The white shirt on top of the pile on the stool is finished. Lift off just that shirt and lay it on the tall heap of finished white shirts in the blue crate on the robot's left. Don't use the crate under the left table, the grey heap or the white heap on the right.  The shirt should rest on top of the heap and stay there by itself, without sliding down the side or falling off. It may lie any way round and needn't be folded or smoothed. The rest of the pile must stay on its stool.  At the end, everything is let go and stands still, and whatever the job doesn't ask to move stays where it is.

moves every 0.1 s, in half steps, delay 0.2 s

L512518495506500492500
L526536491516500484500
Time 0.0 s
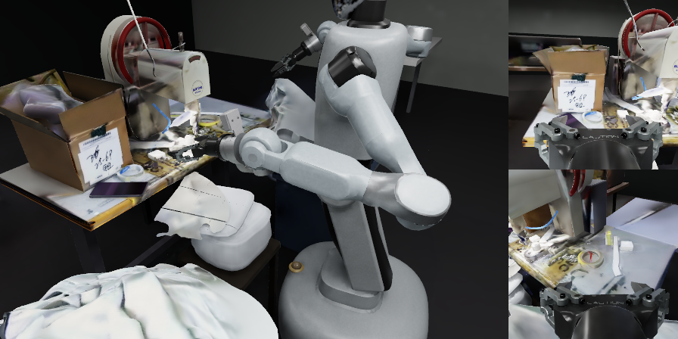C529 R515611657419559495496503600102e658571624 L444613488425527560561495579101e583607406

L541560479523498475500
L552574473529496469500e557464506
L559584471532496465500e556456502
L563592472532498462500
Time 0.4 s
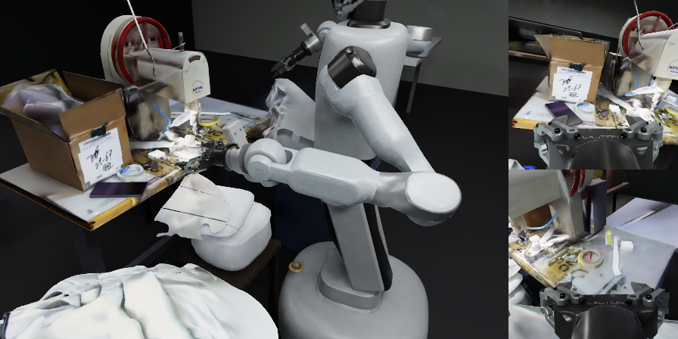C529 R515611657419559495496503600102e658571624 L450621486428528564560477577101e589606409

L563594469533496460500
L563594469533496460500
L564594470535496461500e518466491
L564594467535496461500e504464483
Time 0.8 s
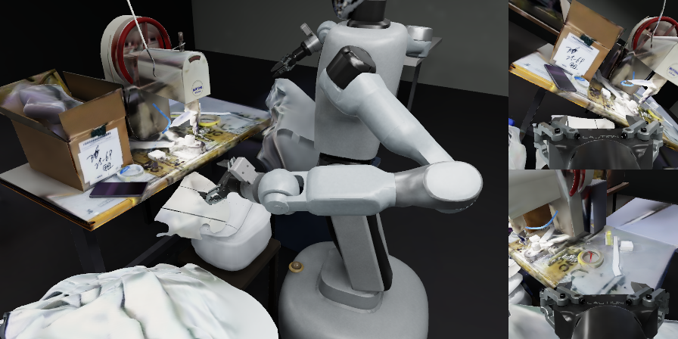C529 R515611657419559495496503600102e658571624 L463637481436530570548445568101e598599410

L561596471532498462500
L559596474531498460500
L545596480529498459500
L532592487529496459500e446498465
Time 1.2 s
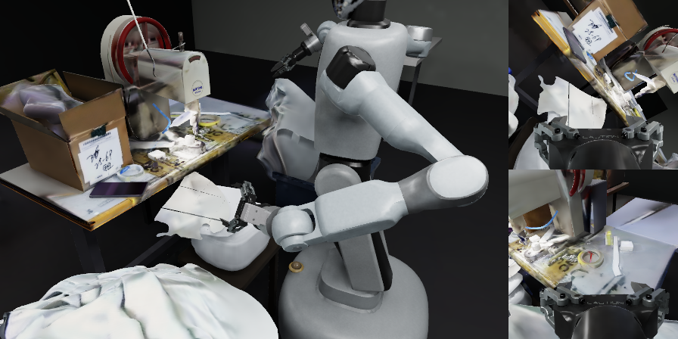C529 R515611657419559495496503600102e658571624 L476655476442527577529419550101e599595408

L517582496527498462500e431498458
L513580500521500466500
L500562503516498472500
L499554504512498476500e443506478
